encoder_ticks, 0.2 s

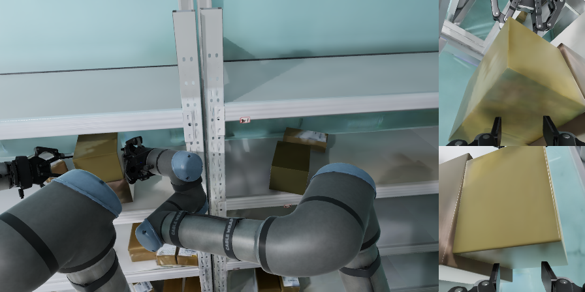R joints -31 -116 -88 6 85 -76, 564 333 160, 57 76 -31, 35 11 93, 48. L joints -27 -93 -93 -129 25 198, 519 496 159, 68 -67 -30, -53 -17 -83, 47. Camera -181 -5 696, 83 4 -55, 3 -100 -2
1695,723,1051,2118,3011,1180,48,1745,985,992,583,2328,4300,47

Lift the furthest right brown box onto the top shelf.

1695,711,1068,2111,3011,1180,47,1733,981,992,604,2320,4282,46
